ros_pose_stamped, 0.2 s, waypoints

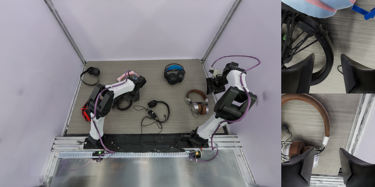R 318 -478 114, 26 3 -97, 8 -100 -1, 50. L 312 102 28, 25 22 -94, 6 -98 -21, 50. Camera -117 14 855, 51 2 -86, -1 -100 -2
right_pose: {position: {x: 0.3176, y: -0.4781, z: 0.1137}, orientation: {x: -0.991, y: -0.037, z: -0.131, w: 0.011}}
right_gripper: {position: 0.0497}
left_pose: {position: {x: 0.3116, y: 0.1025, z: 0.0281}, orientation: {x: -0.985, y: -0.014, z: -0.129, w: 0.110}}
left_gripper: {position: 0.0499}

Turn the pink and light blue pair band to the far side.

right_pose: {position: {x: 0.3178, y: -0.4778, z: 0.1137}, orientation: {x: -0.991, y: -0.039, z: -0.131, w: 0.010}}
right_gripper: {position: 0.0501}
left_pose: {position: {x: 0.3097, y: 0.0992, z: 0.0384}, orientation: {x: -0.986, y: -0.010, z: -0.125, w: 0.108}}
left_gripper: {position: 0.0496}
